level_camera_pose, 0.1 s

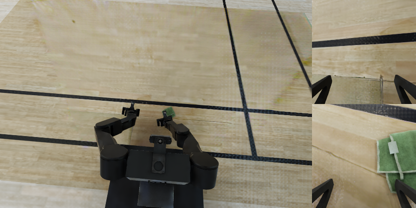R 79 1434 631, -30 73 61, 94 12 32, 99. L -208 1319 675, -18 65 74, 96 27 0, 99. Camera 1459, 1 88 48, 100 -1 0
R520858408470573561594512532099 L448830419482565574596527500099

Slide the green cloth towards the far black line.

R513858405465573559592515536099
